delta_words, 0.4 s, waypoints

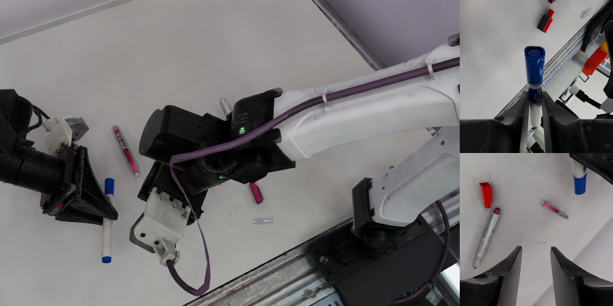R -100 605 319, -56 82 13, -78 -57 27, 34. L -198 632 261, 71 70 0, 69 -70 19, 14. Camera 718, 0 86 50, 100 0 0

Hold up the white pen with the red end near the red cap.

R right 40 down 22 away 24 tipnear 9 cw 14 tipright 14 open 1 L left 37 down 4 away 25 tipnear 11 ccw 19 tipleft 8 close 14
